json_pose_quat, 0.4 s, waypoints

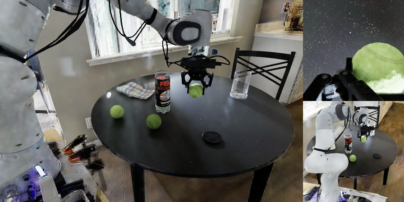R 672 -136 133, -1 -2 -100, -47 88 -1, 65. Camera 10 -572 490, 59 67 -46, 74 -67 -4
{"arm": {"position": [0.672, -0.136, 0.133], "rotation": [0.008, 0.245, -0.969, 0.007], "gripper": 0.065}}

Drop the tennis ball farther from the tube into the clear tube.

{"arm": {"position": [0.632, -0.060, 0.272], "rotation": [-0.001, 0.231, -0.973, -0.001], "gripper": 0.024}}
